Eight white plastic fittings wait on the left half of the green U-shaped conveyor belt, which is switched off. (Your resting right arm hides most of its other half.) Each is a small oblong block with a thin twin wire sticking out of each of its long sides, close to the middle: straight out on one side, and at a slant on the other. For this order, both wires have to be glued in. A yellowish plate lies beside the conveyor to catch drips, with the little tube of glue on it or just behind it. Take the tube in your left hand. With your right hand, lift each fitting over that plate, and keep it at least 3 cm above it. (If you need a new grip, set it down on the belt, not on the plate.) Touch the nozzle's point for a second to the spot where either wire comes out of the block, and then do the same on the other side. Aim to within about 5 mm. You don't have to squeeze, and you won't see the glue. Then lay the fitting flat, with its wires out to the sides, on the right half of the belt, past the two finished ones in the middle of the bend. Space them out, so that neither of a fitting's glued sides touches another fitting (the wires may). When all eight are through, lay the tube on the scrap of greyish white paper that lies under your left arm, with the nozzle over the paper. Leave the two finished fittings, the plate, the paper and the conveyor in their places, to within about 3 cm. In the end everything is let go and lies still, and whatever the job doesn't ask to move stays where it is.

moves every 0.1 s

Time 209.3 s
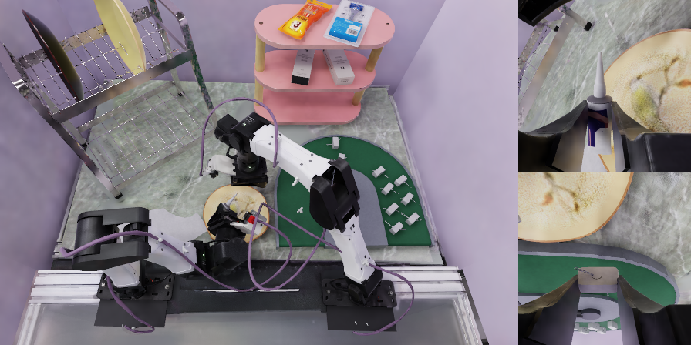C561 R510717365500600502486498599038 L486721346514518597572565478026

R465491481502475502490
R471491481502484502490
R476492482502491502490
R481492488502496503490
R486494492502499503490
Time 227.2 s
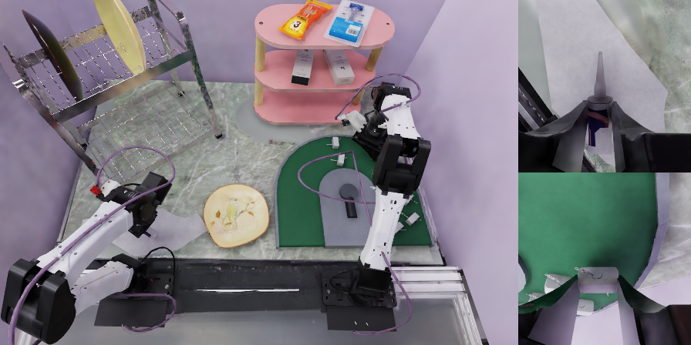C561 R608731397502600498559501581038 L422727335451582530552500585026

hold
hold
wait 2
R499504499 L500502501
R499507500 L500505501
R500509500 L500511501
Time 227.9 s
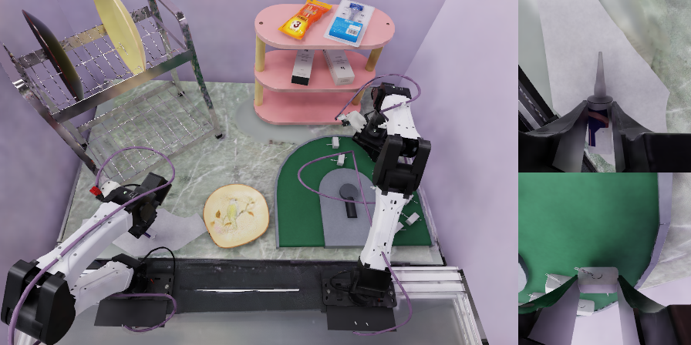C561 R608731397502600497559501581038 L422728334451582530552500585026

R500511500 L500515502
R500511502 L501516505
R500509503 L502515507
R501506504 L503513508
R501506503 L503511508
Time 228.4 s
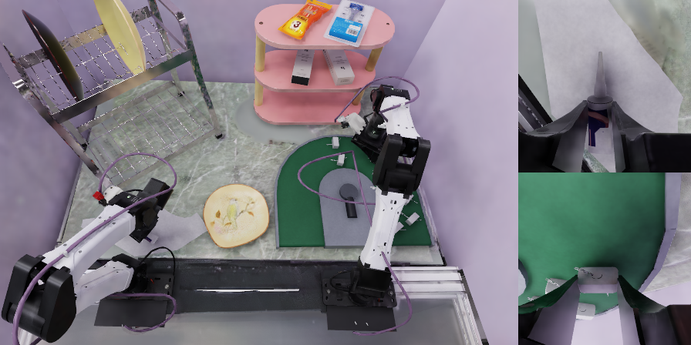C561 R608733396501600497559502581038 L421733333451582529552501585026

R500506502 L503509508
R500505502 L503507507
R500504503 L502506506
R501503503 L502505506
R500503502 L502503505
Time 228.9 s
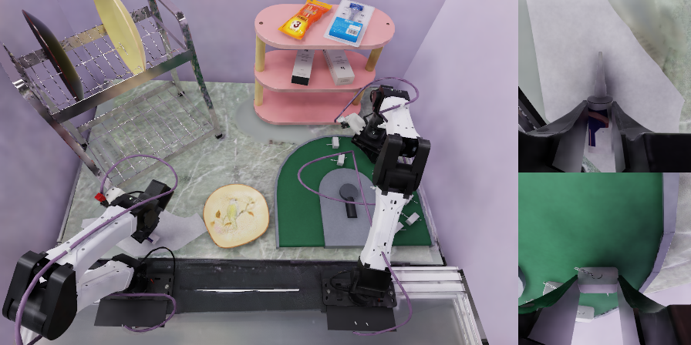C561 R608734397502600498559501581038 L422736334451582530552500585026

R500503500 L502502505
R499502500 L502502505
R500502499 L501502504
R500502499 L501502504
R500502499 L501501503
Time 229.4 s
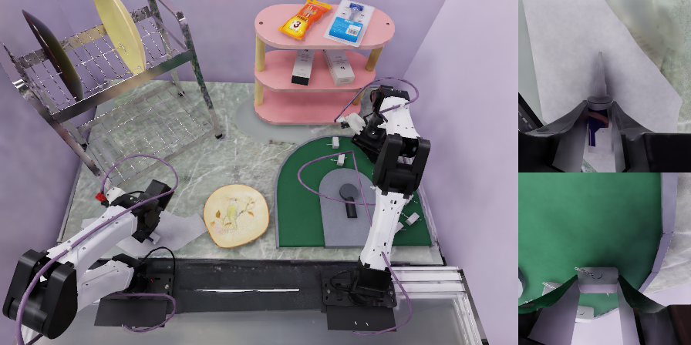C561 R608734397502600498559501581038 L422736334452582530552499585026

R499502499 L501500503
R499502499
R500502499
R500502499
R500502499
R499502499
R500502499499500501514 L500500500500500501520
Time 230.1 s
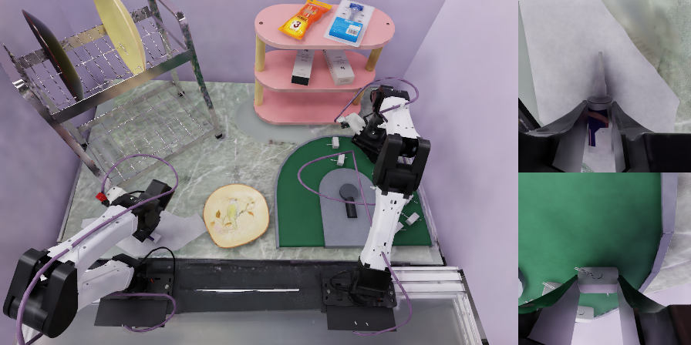C561 R608734397502600498559501581038 L422736335452582531552499585026

R500502499499501501511 L500500500500500501520
R500502499499500501511 L499499500500500501519
hold
hold
hold
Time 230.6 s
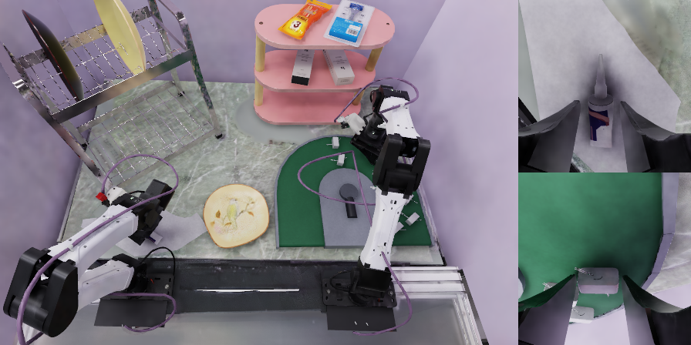C561 R608734397501600498559501581049 L422736335452582530552499585044

hold
R500496500 L499493500
R500490500 L499487500
R499476501 L499472500
R498461502 L500459502
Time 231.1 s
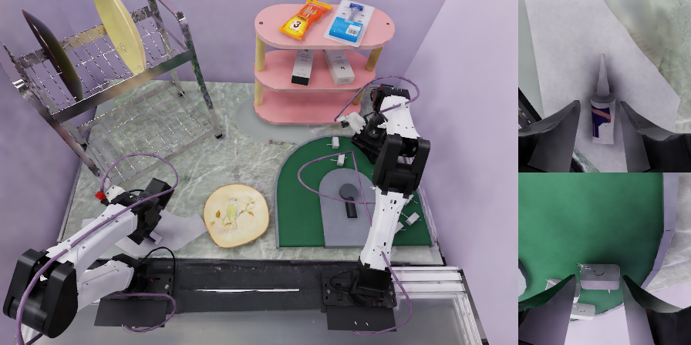C561 R608731397501600497559502581049 L422733335451582530552500585044

R492453502503500499500 L500455501
R486452497503500499500 L498458497
R482461493502501499500 L496471493497500502500
R478459495505501499500 L496480491496500502500
R481461498503501499500 L497488493497500501500
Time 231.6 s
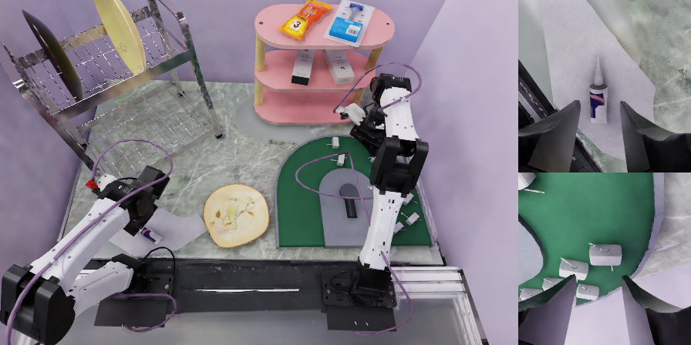C561 R604722397501600497558502581049 L422720336452582532552498585044

R486461499500502500500 L498492495
R492467499 L499494498
R495485495497502500500 L500494499
R495502486492502501500 L500494500
R496503488492501500500 L500494501
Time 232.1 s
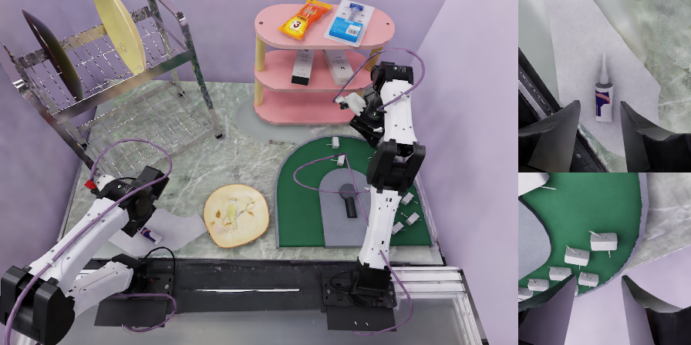C561 R602714399501600501559498581049 L422720335451582530552500585044

R496500492495501500500 L501495501
R496497494496501500500 L500498501
R497497495497501500500
R497497495497501500500
R499497495497501500500
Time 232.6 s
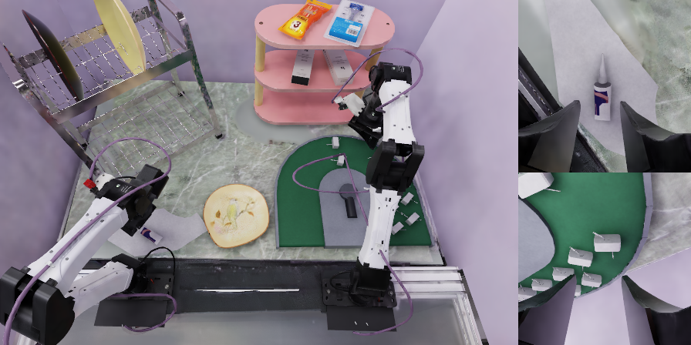C561 R601714399501600500559499580049 L422719335451582531552499585044

R500498495497500500500
R500499494496500500500
R501499493496500500500
R500500493496500500500
R500500493496500500500
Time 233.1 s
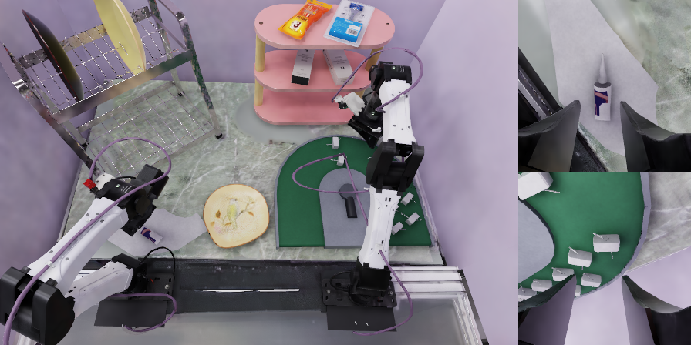C561 R601713399501600501560498580049 L422719335451582531552499585044

R500499493496500500500
R500499493496500500500
R500499493496500500500
R500499493496500500500
R500499493496500500500
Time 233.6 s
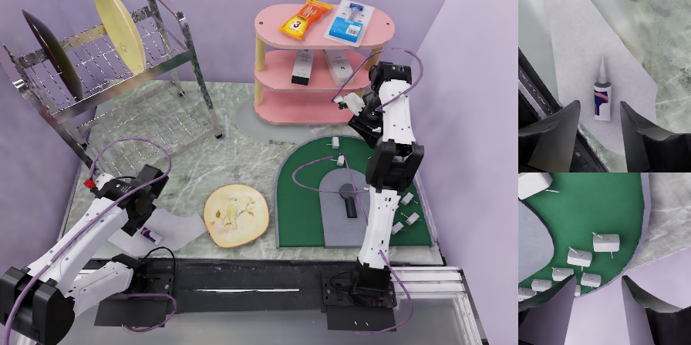C561 R601713399502600501560498580049 L422719335451582531552499585044

R500499493496500500500
R500499493496500500500
R499499493496500501500
R499499493496500501500
R499499493496500501500
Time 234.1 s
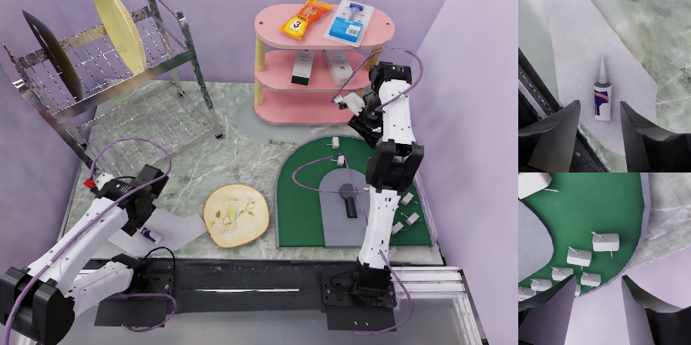C561 R601713399502600501560498580049 L422719335451582531553499585044

R499499493496500501500
R499499493496500501500
R499499493496500501500
R499499493496500501500
R499499493496500501500
R499499493496500501500
R499499493496500501500
R499499493496500501500
R499499493496500501500
R499499493496500501500
R499499493496500501500
done
